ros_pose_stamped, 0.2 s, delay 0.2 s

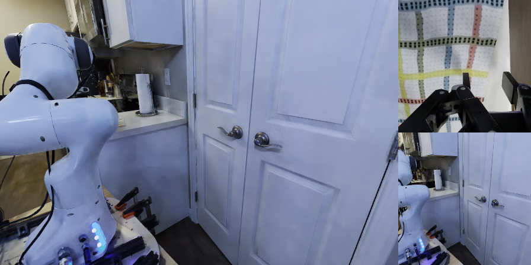R 744 -202 30, 7 -2 -100, 34 94 0, 44. Camera -500 63 330, 64 -69 -34, -73 -68 -1
pose: {position: {x: 0.7437, y: -0.2024, z: 0.0296}, orientation: {x: 0.172, y: 0.984, z: -0.006, w: 0.039}}
gripper: {position: 0.0439}

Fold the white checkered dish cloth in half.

pose: {position: {x: 0.7466, y: -0.2023, z: 0.0143}, orientation: {x: 0.171, y: 0.984, z: -0.007, w: 0.048}}
gripper: {position: 0.0004}
